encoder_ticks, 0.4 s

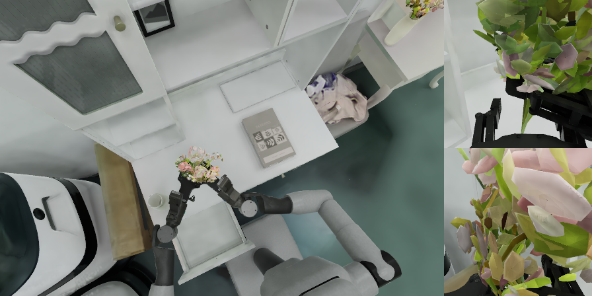R joints 52 4 -67 -90 46 11 -43, 561 169 297, 88 47 9, 47 -88 0, 36. L joints -41 65 52 -97 -71 -6 -19, 560 167 251, 70 -71 0, -71 -70 0, 60. Camera 354 155 1200, 24 -12 -96, -42 -91 1
2636,2095,1284,1026,2572,2177,1564,36,1582,2786,2638,939,1241,1982,1834,60

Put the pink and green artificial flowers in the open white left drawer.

2637,2096,1284,1026,2572,2176,1563,0,1581,2785,2638,940,1241,1984,1839,0
